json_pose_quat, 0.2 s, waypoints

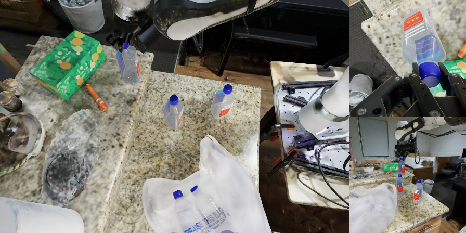R 767 -48 281, 29 -18 -94, 54 84 0, 31. Camera 582 451 808, 2 -44 -90, -100 -7 1
{"arm": {"position": [0.767, -0.048, 0.281], "rotation": [0.168, 0.278, 0.945, -0.048], "gripper": 0.031}}

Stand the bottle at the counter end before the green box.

{"arm": {"position": [0.766, -0.047, 0.280], "gripper": 0.056}}
